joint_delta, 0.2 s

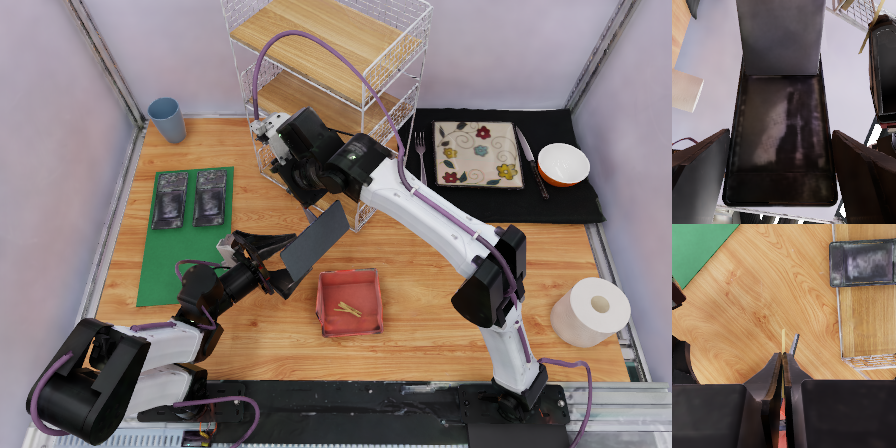R joints 51 119 126 -55 2 2, 335 98 241, 45 50 -74, 75 -66 1, 2. L joints -21 70 3 66 27 -116, 236 99 188, 67 -74 -1, 34 29 89, 75. Camera -162 5 971, 51 2 -86, 1 -100 -2

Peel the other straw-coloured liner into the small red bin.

R500497499497501500498 L502497503484502501460
